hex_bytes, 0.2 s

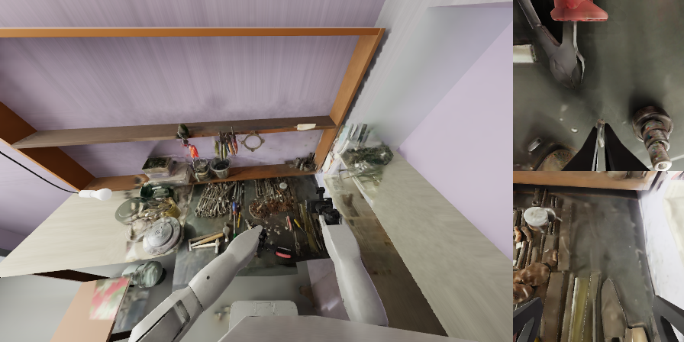R 344 725 446, 8 61 79, 99 -14 1, 89. L 12 903 252, 1 100 1, -43 2 -90, 6. Base. Camera 924, 0 73 69, 100 0 0

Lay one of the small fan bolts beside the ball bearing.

800800800800800800024806803837800800800FEE800800800
